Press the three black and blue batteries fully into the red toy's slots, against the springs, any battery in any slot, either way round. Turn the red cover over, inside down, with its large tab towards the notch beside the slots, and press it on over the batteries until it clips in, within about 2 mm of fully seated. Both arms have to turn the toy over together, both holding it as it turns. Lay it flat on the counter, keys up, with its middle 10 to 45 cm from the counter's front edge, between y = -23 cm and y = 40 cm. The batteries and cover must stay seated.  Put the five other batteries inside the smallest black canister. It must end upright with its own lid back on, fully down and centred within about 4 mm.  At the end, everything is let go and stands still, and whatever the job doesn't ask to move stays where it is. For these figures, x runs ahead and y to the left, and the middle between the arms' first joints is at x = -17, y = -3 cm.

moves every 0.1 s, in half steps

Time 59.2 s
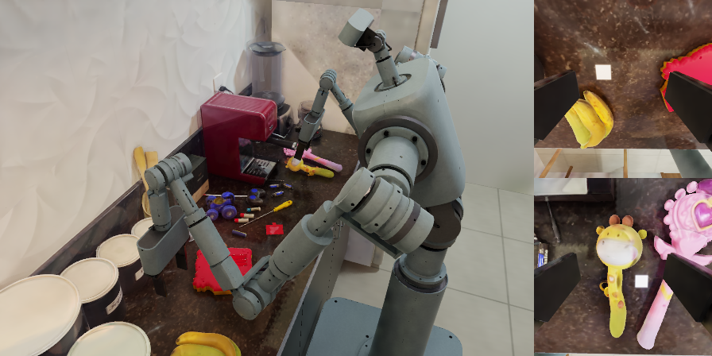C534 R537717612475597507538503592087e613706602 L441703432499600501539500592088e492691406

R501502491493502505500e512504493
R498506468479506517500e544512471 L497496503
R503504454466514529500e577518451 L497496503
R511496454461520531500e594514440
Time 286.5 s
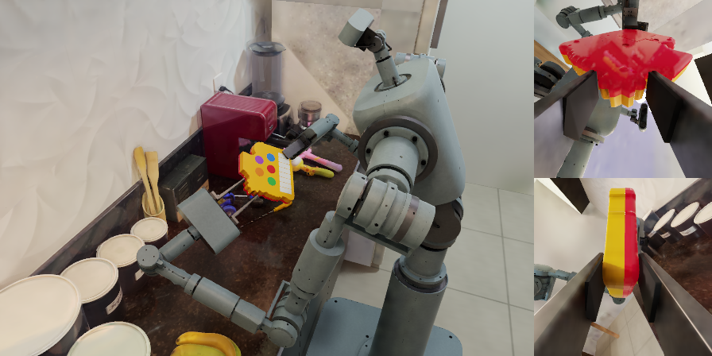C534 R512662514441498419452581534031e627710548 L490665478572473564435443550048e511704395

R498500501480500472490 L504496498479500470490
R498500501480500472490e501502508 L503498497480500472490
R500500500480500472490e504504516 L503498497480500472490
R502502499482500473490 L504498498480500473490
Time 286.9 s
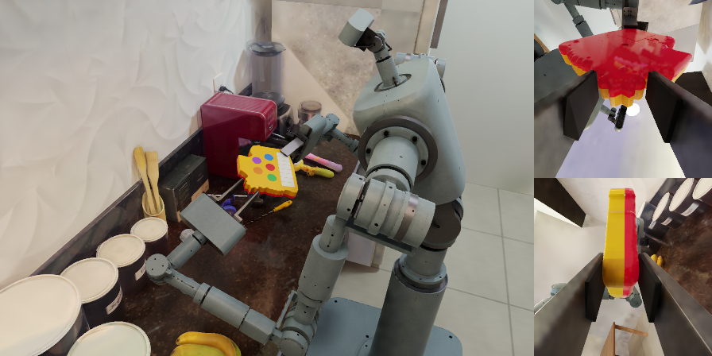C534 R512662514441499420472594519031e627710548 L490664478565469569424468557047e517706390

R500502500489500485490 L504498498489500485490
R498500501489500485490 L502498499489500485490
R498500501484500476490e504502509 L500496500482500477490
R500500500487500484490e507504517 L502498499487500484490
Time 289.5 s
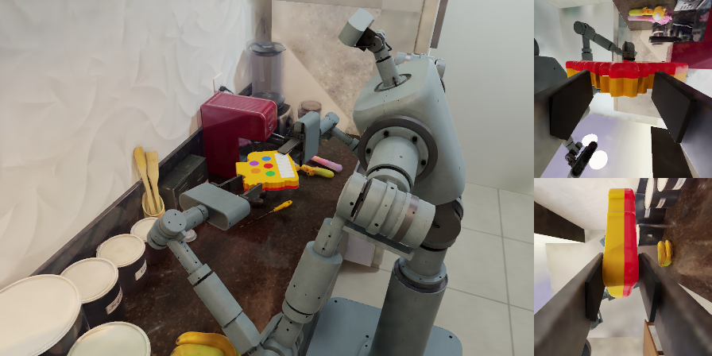C534 R512663514440500420499600501031e626710551 L490660478559513580420502560060e503696371

L497496499474500521500
Re504504516 L497496499474500521500
R500498500e502504516 L499498498473500520500
R502498499 L497496499475500519500
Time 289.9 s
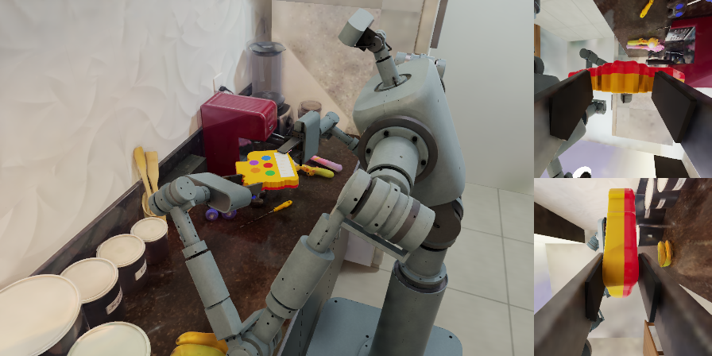C534 R512662514440500420500600501031e626711553 L490660477555540574419502559060e489686369

R500496500 L497494499476500521500
L497494499486500512500
hold
hold
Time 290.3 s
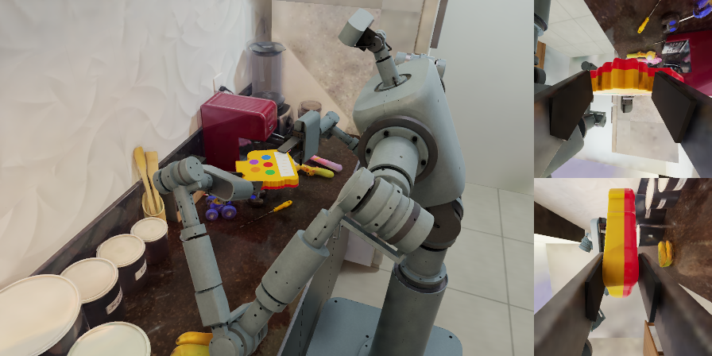C534 R512662514440500420499600500031e626711553 L490659477552550570419501559060e483680369

hold
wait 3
L499506503e503504501
L499516507e508508503
L500516506e507508501
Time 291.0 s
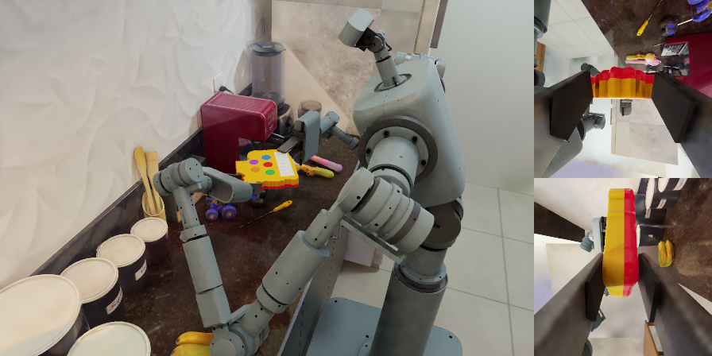C534 R512662514440500420499600500031e626711553 L489661477551551569419501559060e483681369

L501506502e504504500
L500500500
L499500503
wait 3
L500500500500500500460
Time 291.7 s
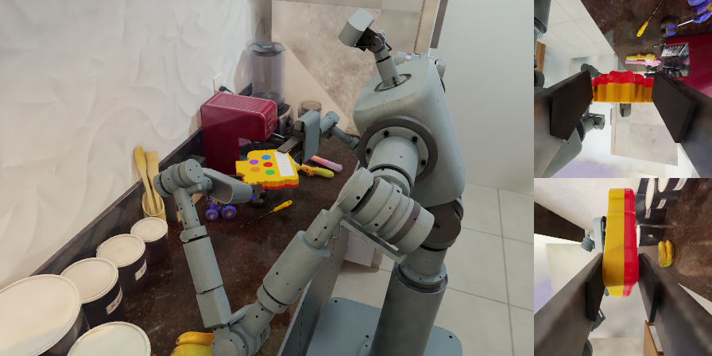C534 R512662514440500420499600500031e626711553 L489662478551551569419501559054e484681369

L500500500500500500460
L500500500500500500460
L500500500500500500460
L500500500500500500460
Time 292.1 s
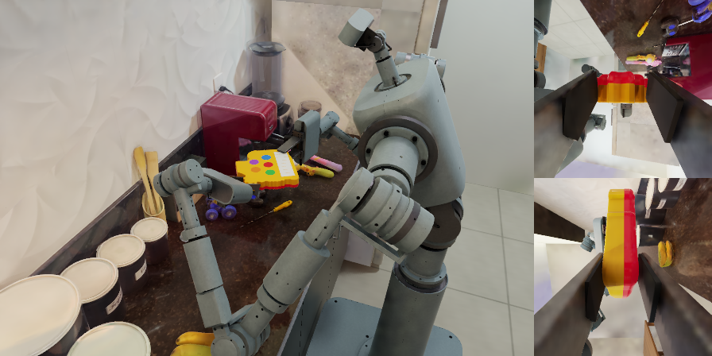C534 R512662514440500420499600500031e626711553 L490662477552551569420501560048e484681369

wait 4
R500500500500500500522
R500500500500500500522
R500498500500500500515
hold
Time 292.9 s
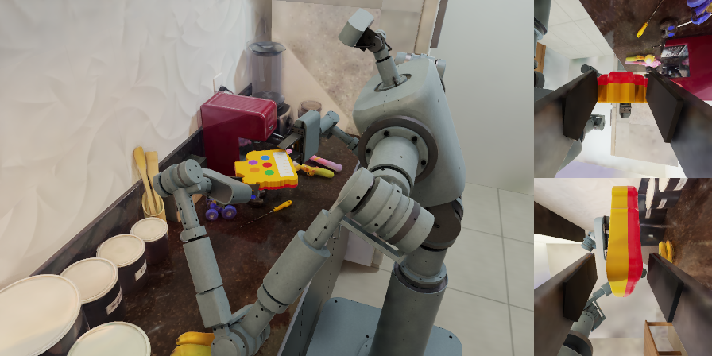C534 R512661514440500420499600500052e626711553 L489662478551551569419501559048e484681369

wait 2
R508500510
R514500518
R514502523
R513502521
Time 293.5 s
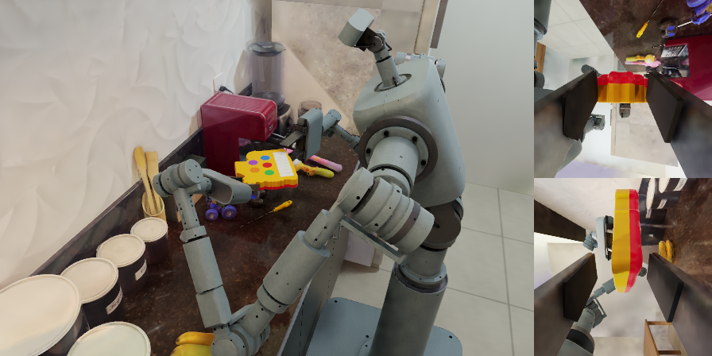C534 R514661517440499420499600500052e627711555 L489662478551551569419501559048e484681369

R514500518500500500508
R514498518500500500508
R511500517
R511500515
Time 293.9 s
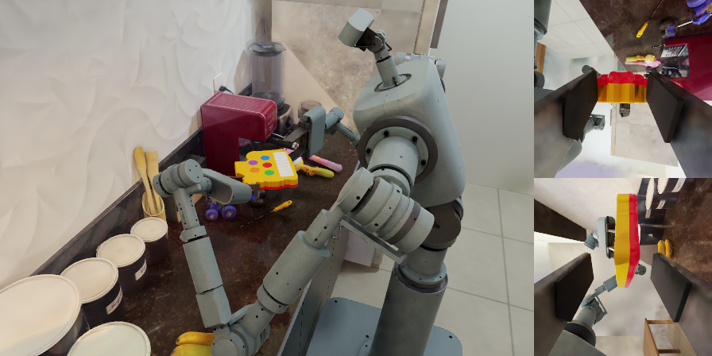C534 R517661521440499420499600500060e629711557 L489662478551551569419501559048e484681369

R511498515
R507498512
R512476519500500500510
R520454527500500500510
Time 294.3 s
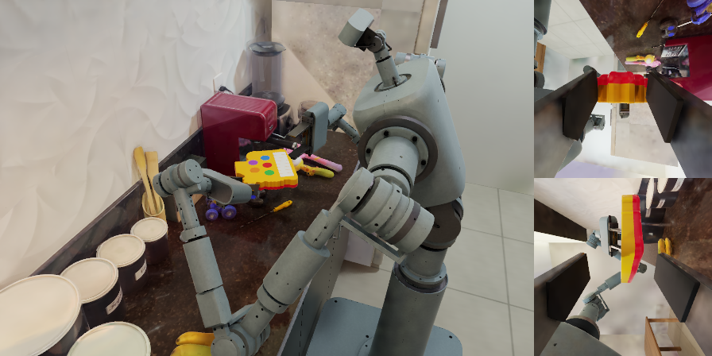C534 R520657525441500420500600500069e629711560 L489662478551551569419501559048e484681369

R511470517
R502492506
hold
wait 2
L496512502e509508496
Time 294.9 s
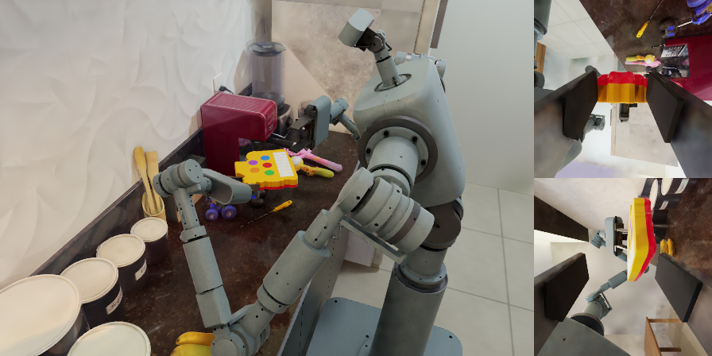C534 R521654526440499420499600500070e627712562 L489663478551551569419501559048e485682369

L487546505504496498490e528524489
L478590509505494496490e555542477
L477634503504492494490e577552471
L484666493502490495490e594556461
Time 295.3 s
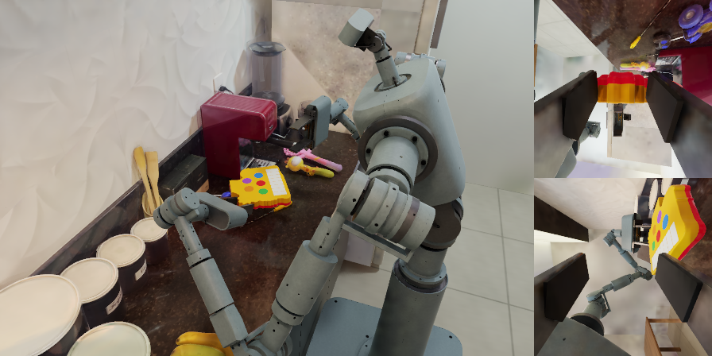C534 R521654526440499420499600500070e627712562 L485685479549548573417500555048e497690364

L501686480498490496490e603550460
L517690467495492498490e603542460
L531676459493494499490e593530464
L534640462494496500490e576520469
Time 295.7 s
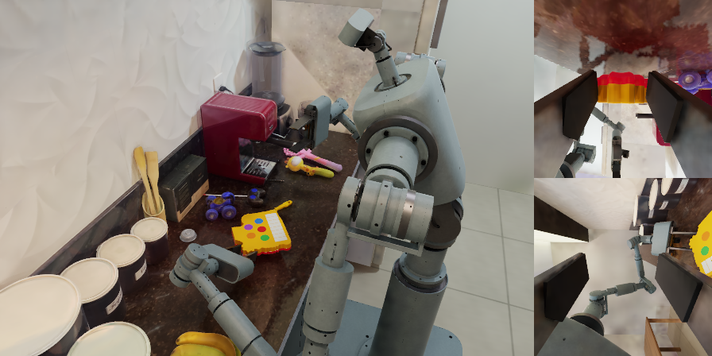C534 R521654526440499420499600500070e627712562 L488723472545550574414501551048e516698357

L528586473e546510481
L513532488e517504493
L504504498
hold
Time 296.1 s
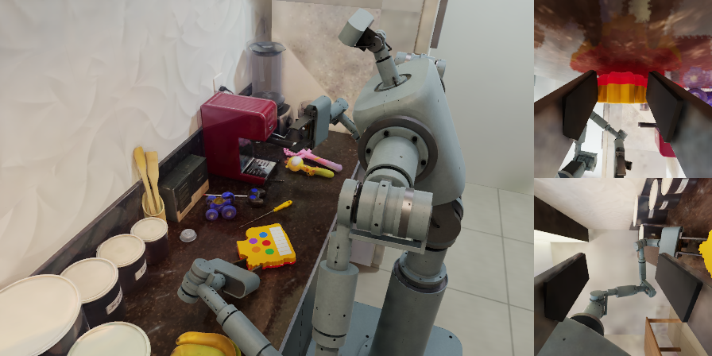C534 R521654526440499420499600500070e627712562 L491731470544550574414502550048e521699354

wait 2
L500502500
L500504500
hold
L500504500
L500504500
L500504500
L500504500
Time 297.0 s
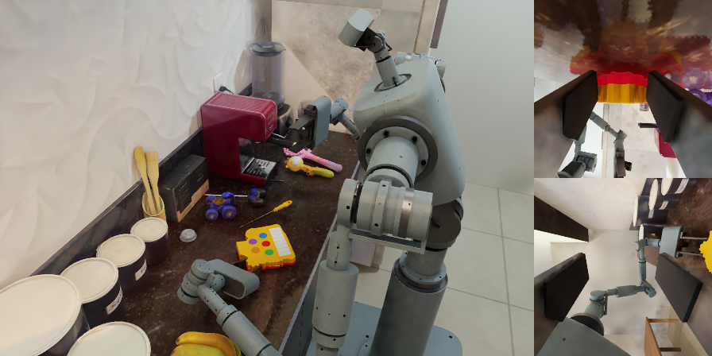C534 R521654526440499420499600500070e627712562 L490732470544550574414502550048e521699355

L500504500
hold
L500504500
L500506500
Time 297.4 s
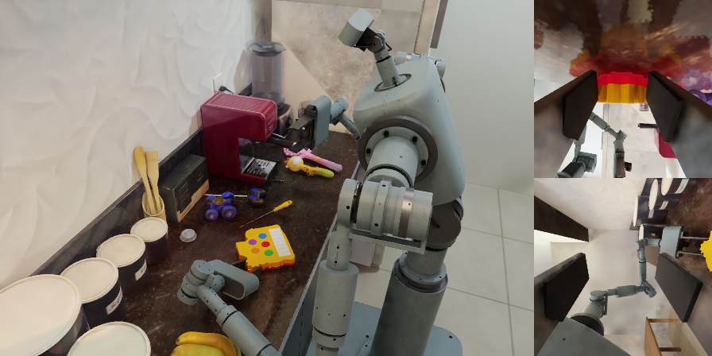C534 R521654526440499420499600500070e627712562 L490732470544550574414502550048e522699355

hold
L500502500
L500504500
hold
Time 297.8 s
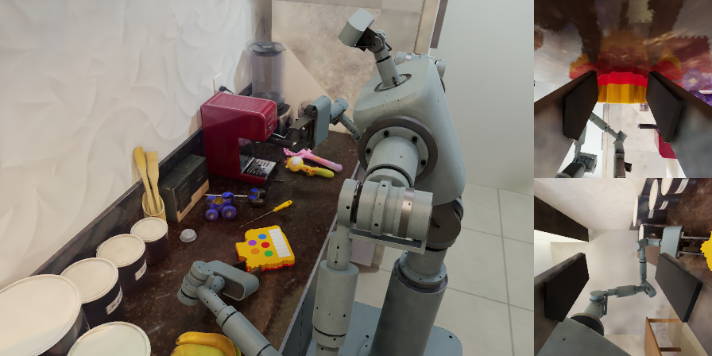C534 R521654526440499420499600500070e627712562 L490733470544550574414501550048e522700355

L500504500
L500506500
L500504500
L500504500
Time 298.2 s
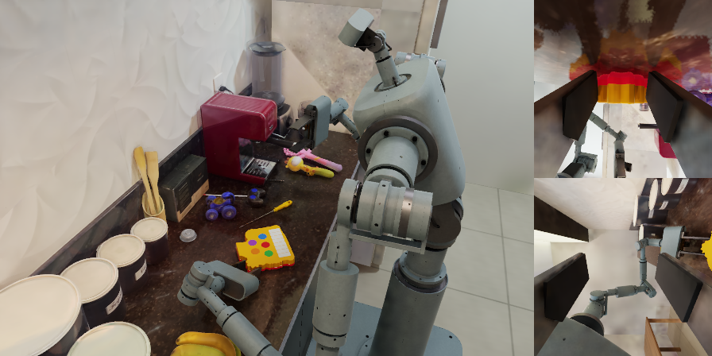C534 R521654526440499420499600500070e627712562 L490733470544550575414501550048e522700355

L500504500
L500504500
L500504500
L500506500
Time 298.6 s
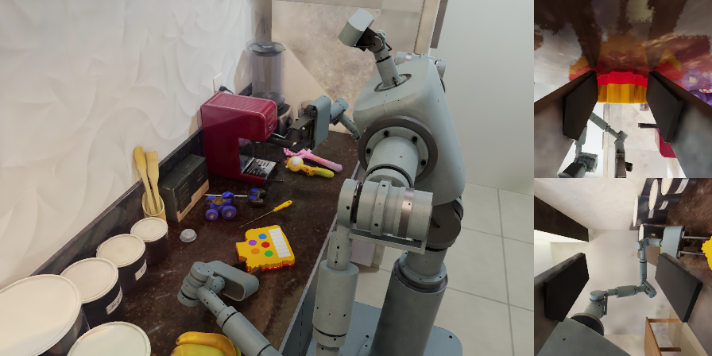C534 R521654526440499420499600500070e627712562 L490733470544550575414500551048e522700355

L500504500
hold
L500500500
L500498500
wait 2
L500500500
L500498500500500500514
L499500498500500500514
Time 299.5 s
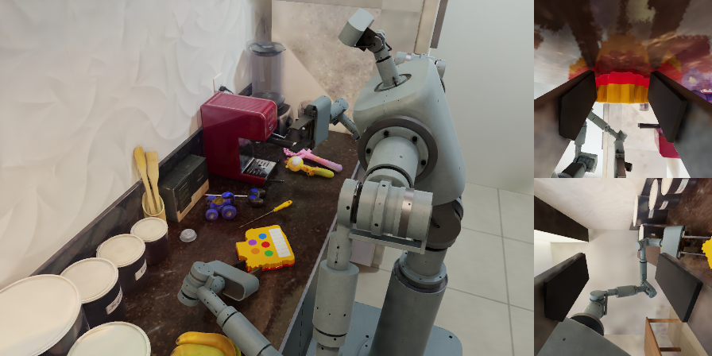C534 R521654526440499420499600500070e627712562 L490733470544550575414501550052e522700355

L500500500500500500509
L500498500
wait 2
L497494493
L492486486
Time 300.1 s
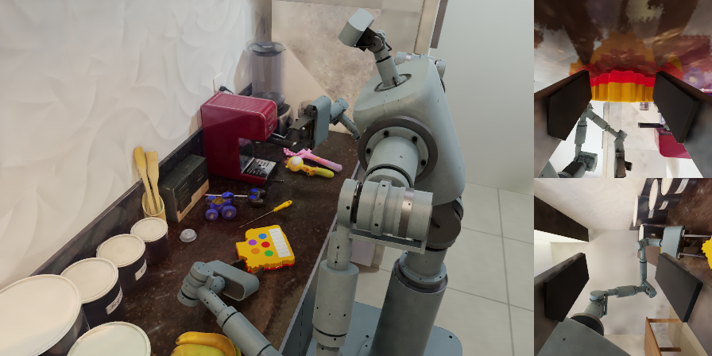C534 R521654526440499420499600500070e627712562 L490733470544549575414501550062e522699355

L486466476500500500504
L480448467
L482428473500500500516
L485410480500500500515
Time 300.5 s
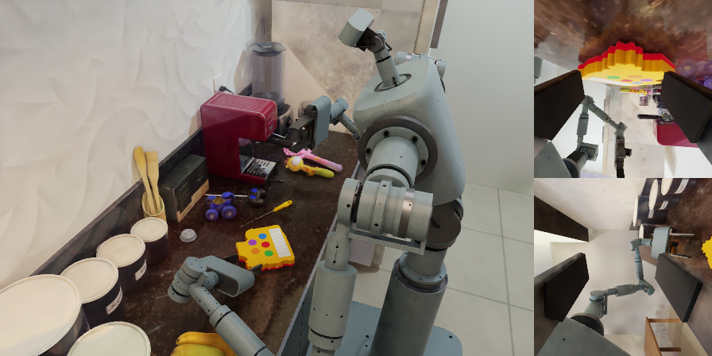C534 R521654526440499420499600500070e627712562 L487720464545549575414502550079e519696351

L492446490
L497488497
hold
hold
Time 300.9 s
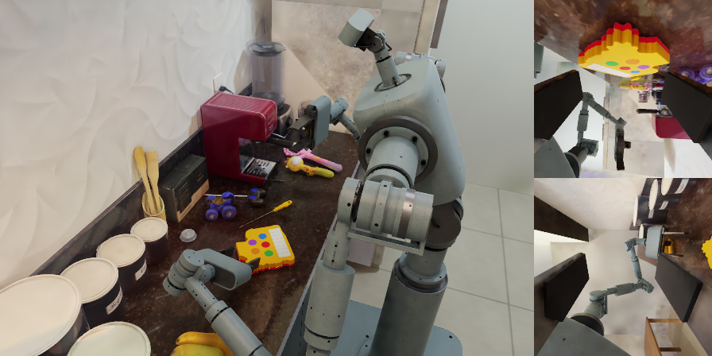C534 R521654526440499420499600500070e627712562 L486715463544549575414501550081e516694350

hold
hold
hold
hold
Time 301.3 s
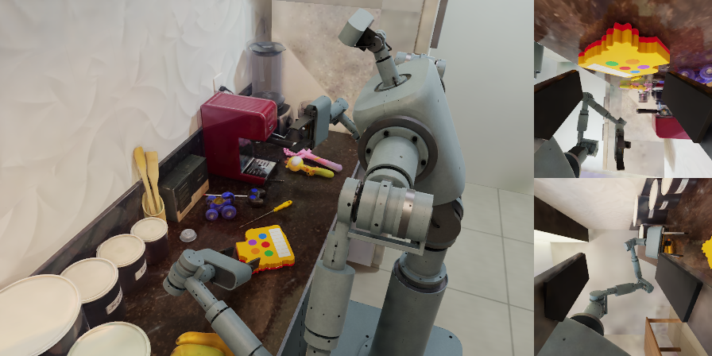C534 R521654526440499420499600500070e627712562 L486715463544549575414501550081e516694350

hold
hold
hold
hold
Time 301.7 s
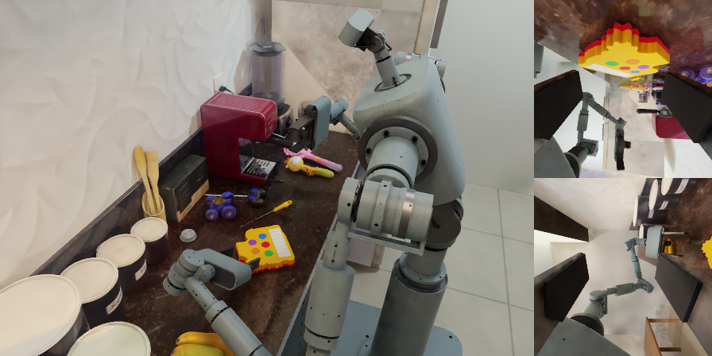C534 R521654526440499420499600500070e627712562 L486715463544549575414501550081e516694350

hold
hold
hold
